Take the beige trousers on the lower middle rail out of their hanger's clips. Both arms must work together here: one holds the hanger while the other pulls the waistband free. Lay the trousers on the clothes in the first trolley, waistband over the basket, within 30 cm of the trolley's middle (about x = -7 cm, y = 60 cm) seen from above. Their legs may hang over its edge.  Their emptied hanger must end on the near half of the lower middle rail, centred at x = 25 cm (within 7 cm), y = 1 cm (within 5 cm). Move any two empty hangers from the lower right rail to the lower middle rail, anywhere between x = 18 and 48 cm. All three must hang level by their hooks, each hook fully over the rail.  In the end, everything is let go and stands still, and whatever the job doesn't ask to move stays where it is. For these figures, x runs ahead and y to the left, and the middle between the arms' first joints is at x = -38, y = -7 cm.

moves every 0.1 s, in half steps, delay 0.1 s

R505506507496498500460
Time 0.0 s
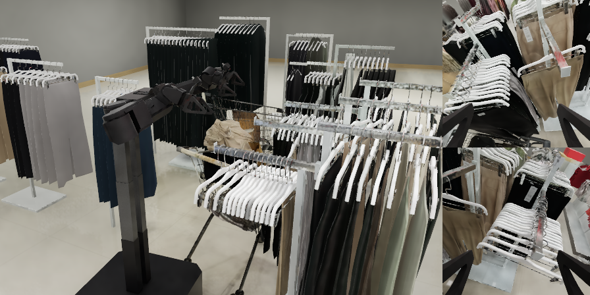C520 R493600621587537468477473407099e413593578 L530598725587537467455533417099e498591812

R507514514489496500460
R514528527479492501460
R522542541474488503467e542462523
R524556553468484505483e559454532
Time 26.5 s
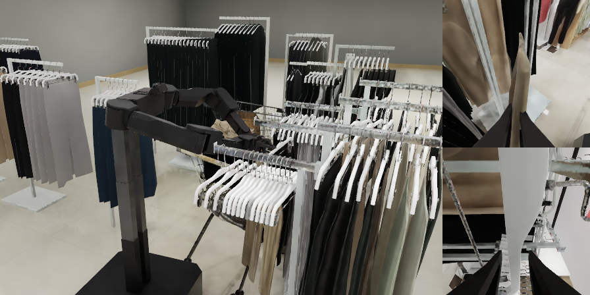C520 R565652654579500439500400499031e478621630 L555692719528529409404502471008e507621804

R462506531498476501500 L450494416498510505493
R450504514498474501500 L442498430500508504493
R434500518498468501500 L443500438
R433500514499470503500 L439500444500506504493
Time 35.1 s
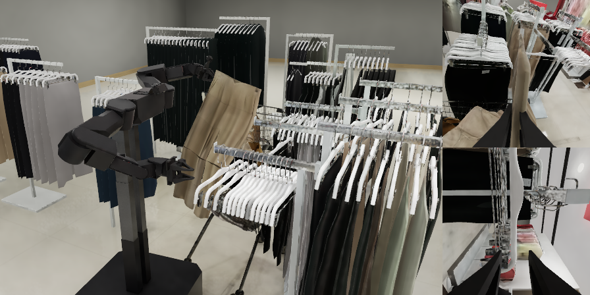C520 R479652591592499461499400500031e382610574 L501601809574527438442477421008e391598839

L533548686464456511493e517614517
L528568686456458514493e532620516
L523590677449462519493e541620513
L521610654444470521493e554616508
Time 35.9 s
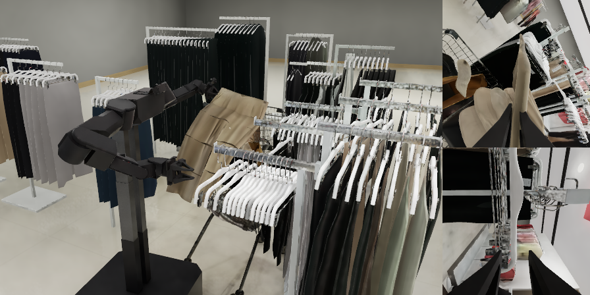C520 R479652591592499461499400500031e382610574 L507640868587526457496418442008e403639842

L535590519452502514493e571556495
L535568502461506510493e563542496
L533544492472508506493e551526498
L527524488484508504493e536512499
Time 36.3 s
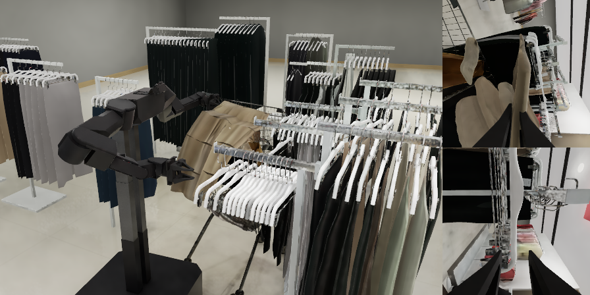C520 R479652591592499461499400500031e382610574 L510657873585519450504404471008e413651841

L519510489494506502493e520504501
L517500487
L517496487
L516496486503506501493
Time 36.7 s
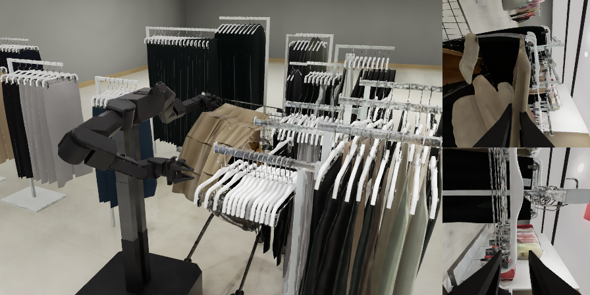C520 R479652591592499461499400500031e382610574 L511660873584516448505403477008e416652840

L516496486503506501493
L516496486
L513496489
L506496493
L503496497
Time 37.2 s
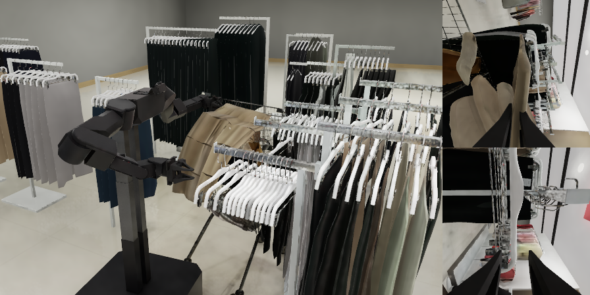C520 R479652591592499461499400500031e382610574 L513660872583517447505403477008e418652841

L503496497
hold
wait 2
R515500490 L500498500502500499533
R532500477500502500500 L500498500502500499533
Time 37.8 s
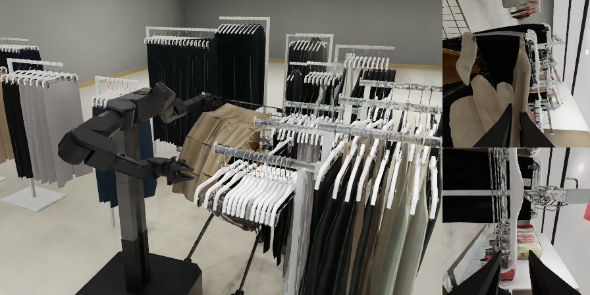C520 R479652590592499461499400500031e383610574 L513659872583517447505403476011e418652841

R553496459497506499500 L499498498499500498525e505520492
R569494455497506499500 L499498498499500498506e507524491
R553482465496504495500 L500490500498498494500
R548482467496504495500 L475496513500494500500
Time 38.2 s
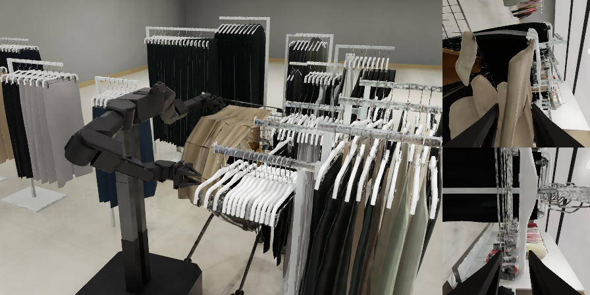C520 R487655585591503459502400499031e389611573 L514659871582518446505403476039e419654840

R553488465 L453496522501490502500
R558484466496502495500 L434500529500486504500
R550480473498502494500 L428502529500486504500
R526486478 L434478518510490503500e450506485
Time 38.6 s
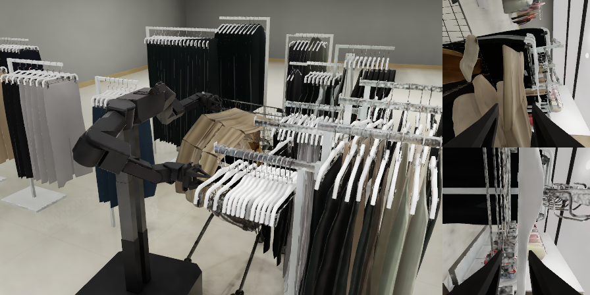C520 R495655581591502459502400499031e395612573 L507657875586517451505403476039e413654839

R513484484 L442458504518494504500e449496489
R507486491 L462458495518498504500
R508486493 L470458488522500507500
R508486493 L469452486524498508500
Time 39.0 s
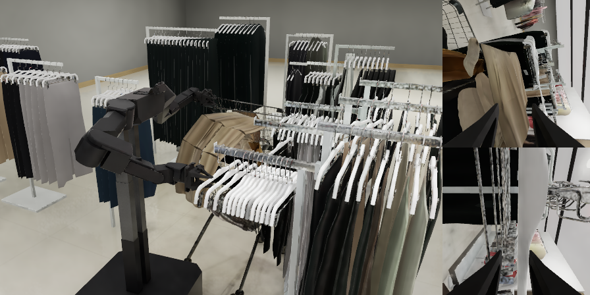C520 R497655580591502458502400499031e396612573 L499648875587521456506406467039e405652838

R508486493 L468450484524498508500
R507488495 L470448483525500506500
R504494499 L471448485526500507500
L470450488526498507500e458454503
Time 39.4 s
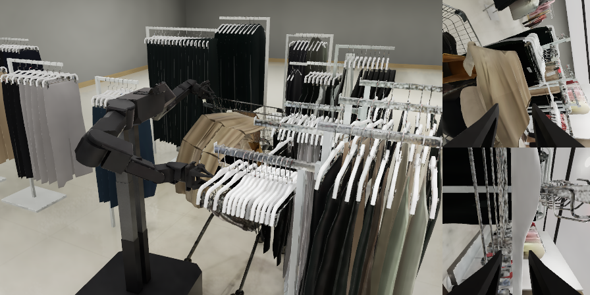C520 R498653579591501457500400500031e396611573 L495637872586530459508412453039e399647838

L478474493517498505500e466462500
L477484496511498507500
L477482502510496505500
L477474500515498505500
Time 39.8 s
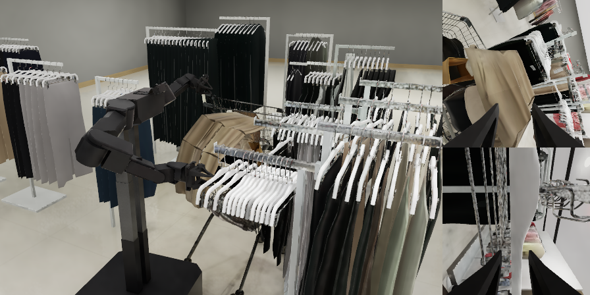C520 R498653579590500457500400500031e396611573 L492630869586536463509418443039e395640839

L480480499513498506500
L483488500510496505500
L485492501508496504500e480478497
L484494504507496506500e480476497
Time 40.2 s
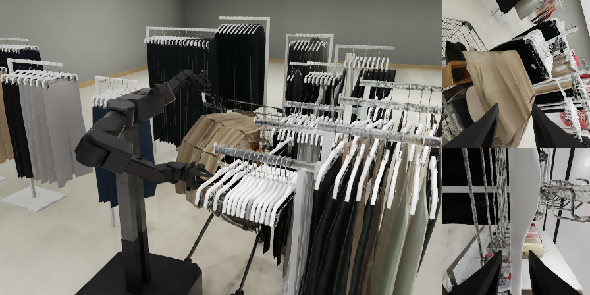C520 R498653579590500457500400500031e396611573 L491625868585538465509422438039e393637839

L481496505507496508500
L484490504508496504500
L484494504508496504500
L486500507504496505500
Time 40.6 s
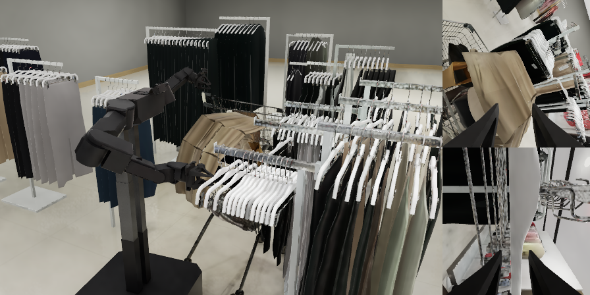C520 R498653579590500457500400500031e396611573 L490622867585540466509424435039e391634839

L486504509502496506500e488492496
L487506511501496504500
L485508512501494504500
L486506514501494502500
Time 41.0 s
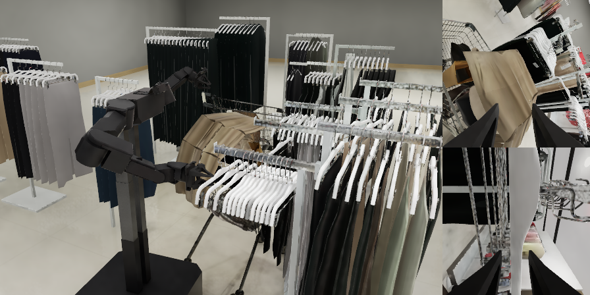C520 R498653579590500457500400500031e396611573 L490622866584542466510426434039e391633839

L487506511
L492502507
L496502506
L495502504
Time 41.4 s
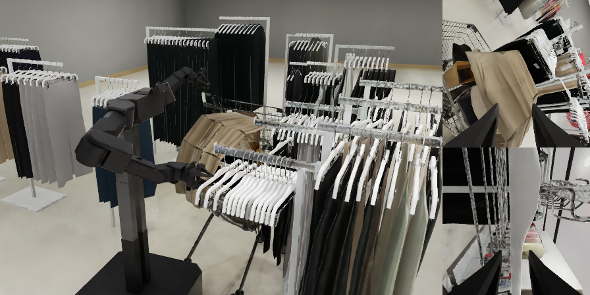C520 R498653579590500457500400500031e396611573 L489622867585542468511426434039e390633839

L497502503
hold
hold
hold
R500500500500500500469
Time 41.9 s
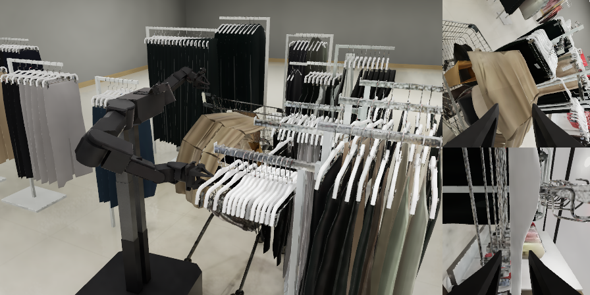C520 R498653579590500457500400500031e396611573 L488622868585542468512426434039e390633838

R500500500500500500469
R500500500500500500482
R500504500500500500488
R500504500500500500488
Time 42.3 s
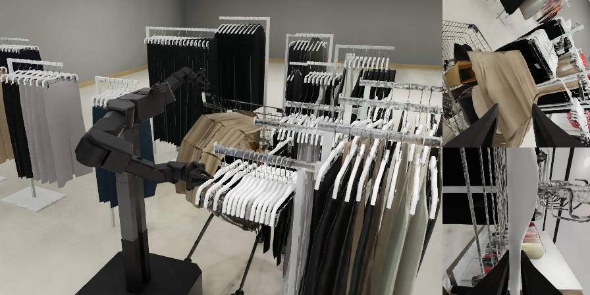C520 R498653579591500457500400500012e396611573 L488623868585542468512426434039e390633838

R500504500498500501488
R495486493
R491470486
R490462489
R486456492
R475470518
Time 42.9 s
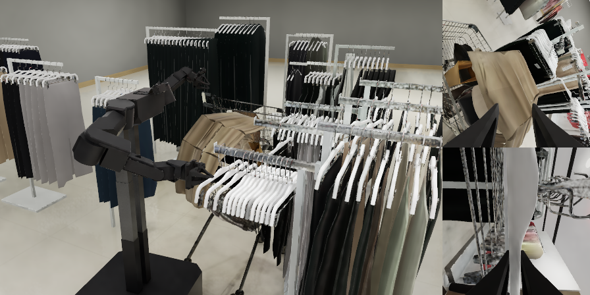C520 R498650576590501457502400502012e393610573 L488623868585542468512426434039e390633838

R458480537
R441490543
R438498546
R451500565504494500490
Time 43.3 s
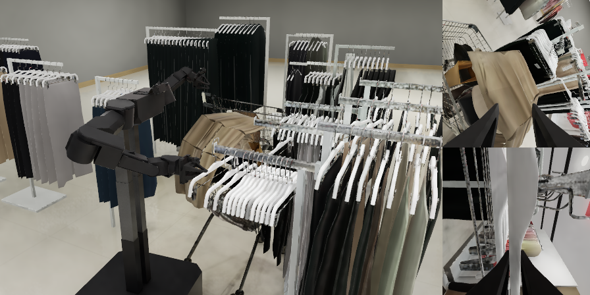C520 R491645579590499456499400502012e388608573 L488623868585542468512426434039e390633838

R464506582503492503490
R481502571503490501490
R504502569504490500490
R522502571502492499490
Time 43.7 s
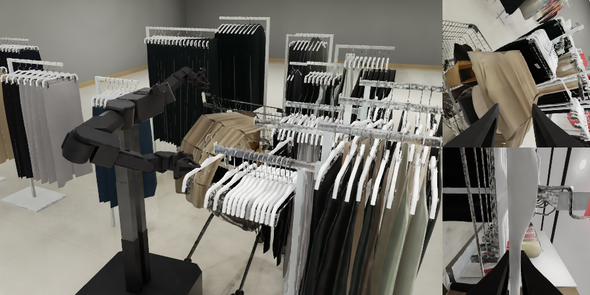C520 R485645588590499457500400501012e386609574 L488623868585542468512426434039e390633838

R537502595502484499490
R523502573502486499490
R518500561502490499490
R522500564502492499490
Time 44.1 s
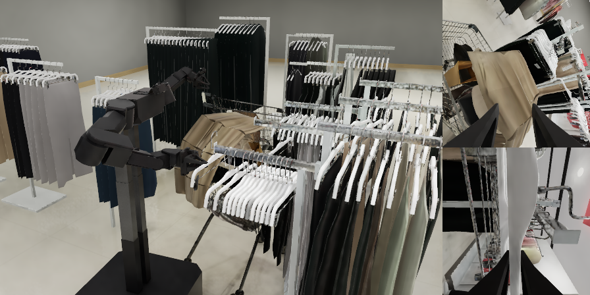C520 R492646600592500461500400501012e397611573 L488623868585542468512426434039e390633838

R532500586502486499490
R520496571504486499490
R517494562504490499490
R521494563501494497490
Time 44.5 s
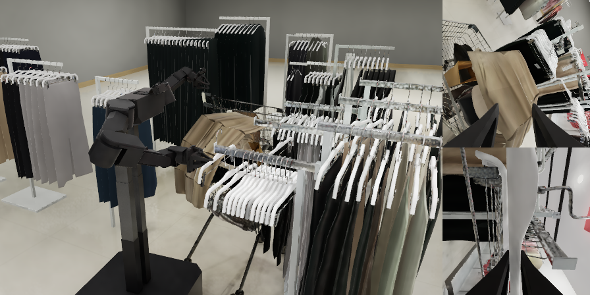C520 R497647610593501464501400501012e409613574 L488623868585542468512426434039e390633838

R534496586501488497490
R523494568501488497490
R518494553501492497490
R523494556502494499490
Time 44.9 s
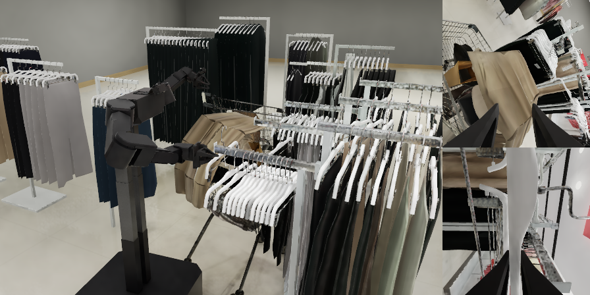C520 R503647621595500468501400501012e420615577 L488623868585542468512426434039e390633838

R534496579504488499490
R524494559503490497490e542522516
R520498544502496499490e533524515
R525502544502498499490
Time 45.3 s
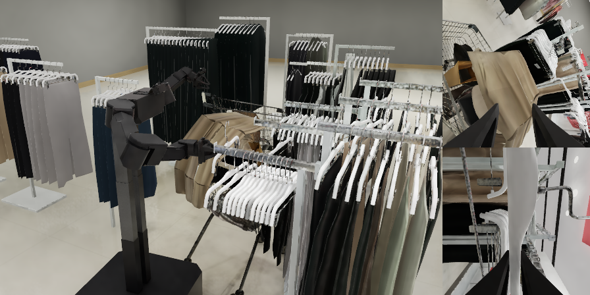C520 R507646633596500473500400501012e431617581 L488623868585542468512426434039e390633838

R538498567501492497490
R525498550502494499490
R525500538
R531500544500502500490
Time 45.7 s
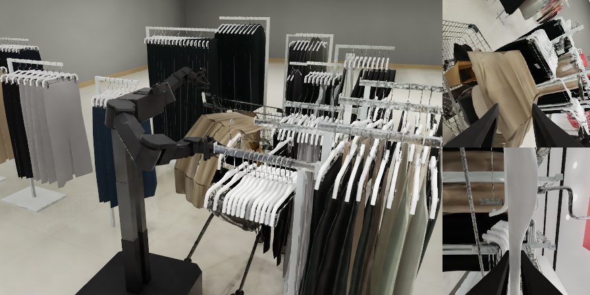C520 R513647643597500476500400500012e441620586 L488623868585542468512426434039e390633838

R542498568501496497490e558530541
R527496550501494497490e533532526
R525500533
R533500537500506500490
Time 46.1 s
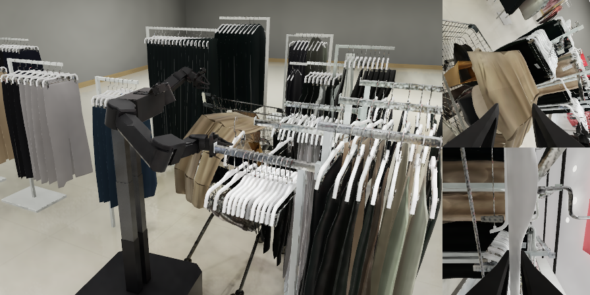C520 R519647654598500478500400501012e450624593 L488623868585542468512426434039e390633838

R544498562
R529494551e535528536
R524496531501502497490e520530527
R525502521504508499490
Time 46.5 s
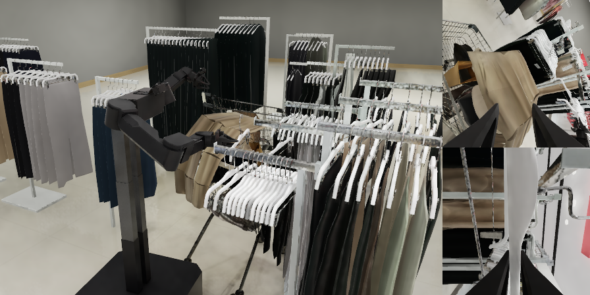C520 R525646664597500477500400501012e458627601 L488623868585542468512426434039e390633838

R530500534
R525494540
R519496523e512526521
R514498508e500532511
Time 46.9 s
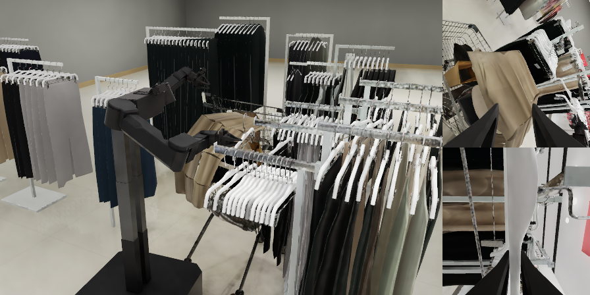C520 R530647669597500475500400501012e462630606 L488623868585542468512426434039e390633838

R507502508
R508498510501504497490
R509494514
R509492514e502528512
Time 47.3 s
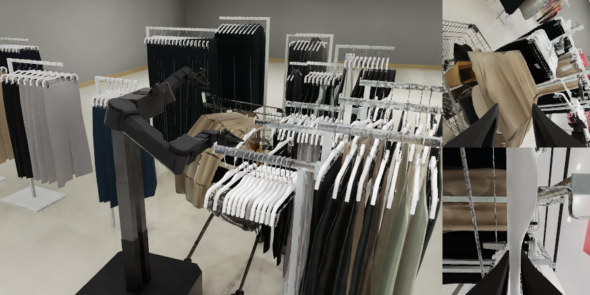C520 R532648671596501474501400501012e463634608 L488623868585542468512426434039e390633838

R510494509e497532510
R507502508
R505498509
R503494503
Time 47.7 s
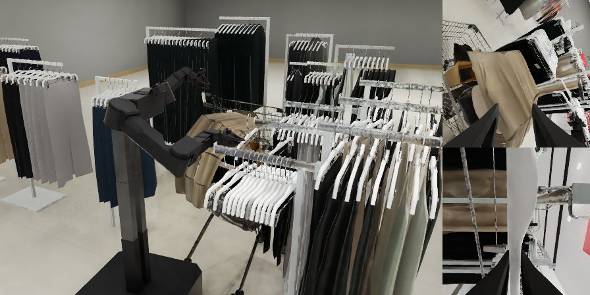C520 R533648673596501473501400501012e464638610 L488623868585542468512426434039e390633838

R501494497e496516500
R501494497e494516500
hold
hold
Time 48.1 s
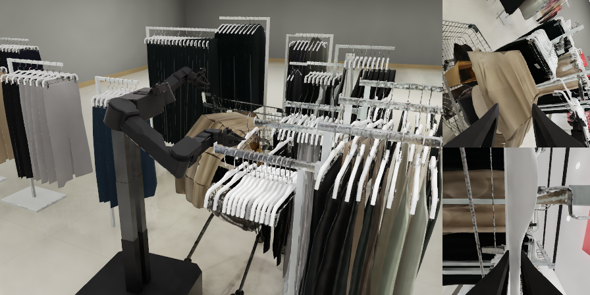C520 R534647674596500473501400500012e464639611 L488623868585542468512426434039e390633838

hold
hold
hold
hold
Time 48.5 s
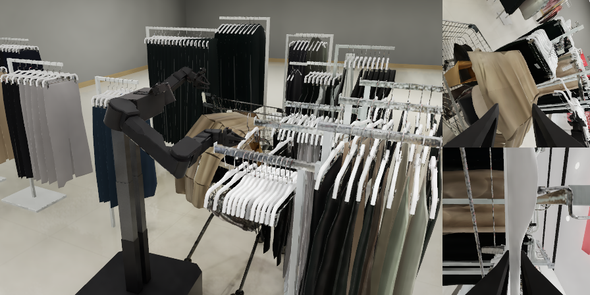C520 R534647674596500473500400500012e464639611 L488623868585542468512426434039e390633838

R519500489
R540500477
R553500459500508500490
R554502456498510501490
R556502456498512501490e501506504
